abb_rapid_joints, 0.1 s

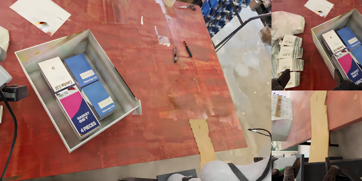R joints -58 41 -38 -118 34 84 -109, 59 -620 62, 38 79 -48, -1 -52 -85, 56. L joints 4 -65 6 -159 3 124 7, 351 364 418, 51 1 -86, 1 -100 -1, 90. Camera 147 200 884, 37 -35 -86, -13 -93 33
T_ROB_R: MoveAbsJ [-58.1,40.6,-37.6,-118.2,33.9,83.7,-108.7], vmax, fine, tool0;
T_ROB_R: g_MoveTo 56.1;
T_ROB_L: MoveAbsJ [3.9,-64.5,6.5,-158.9,3.2,124.3,6.7], vmax, fine, tool0;
T_ROB_L: g_MoveTo 89.6;

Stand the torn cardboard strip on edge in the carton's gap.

T_ROB_R: MoveAbsJ [-65.9,57.5,-30.9,-100.2,33.3,69.8,-103.8], vmax, fine, tool0;
T_ROB_R: g_MoveTo 55.6;
